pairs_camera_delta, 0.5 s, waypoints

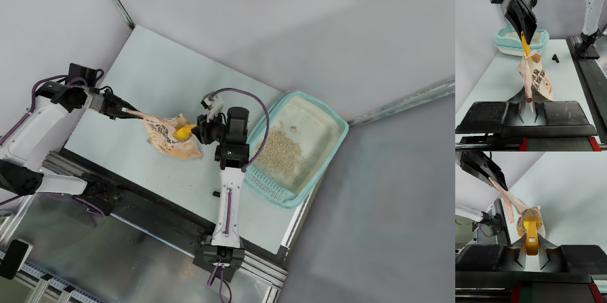R -108 -81 669, -76 -44 48, 65 -52 55, 21. L -309 -128 672, 95 30 8, -29 96 -3, 11. Camera 907, 1 -11 -99

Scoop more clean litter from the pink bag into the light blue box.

R: position x=-5 y=-6 z=+14 rotation rx=-20.5 ry=-0.4 rz=+16.6 grip=-21 | L: position x=+3 y=+4 z=-2 rotation rx=+2.4 ry=-0.5 rz=+0.5 grip=-11
